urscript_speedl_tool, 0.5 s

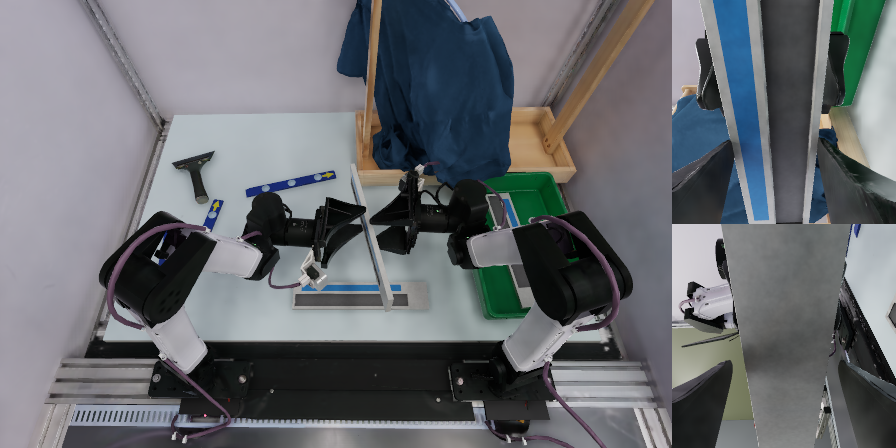R 64 669 383, -100 1 9, 1 100 -2, 88. L 33 670 402, 99 1 -10, -1 100 -3, 63. Camera 858, -2 86 51, 100 2 0

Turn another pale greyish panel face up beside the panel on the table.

speedl(in_tool([0.025, 0.004, -0.098, -0.52, 0.06, -0.13]), a=5) # right
rq_move(0) # right
speedl(in_tool([0.008, 0.024, -0.015, -0.16, -0.18, -0.26]), a=5) # left
rq_move(188) # left
